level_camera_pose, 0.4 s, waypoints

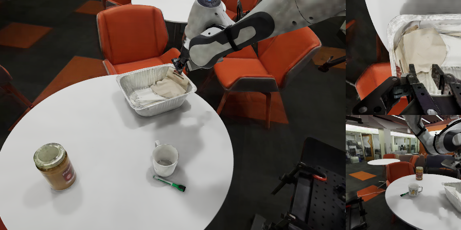R 88 532 789, -10 94 33, -89 7 -45, 31. Camera 729, 6 72 70, 100 -8 0
R522633447490594533411507455031

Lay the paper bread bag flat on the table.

R527646462501592539414521454031
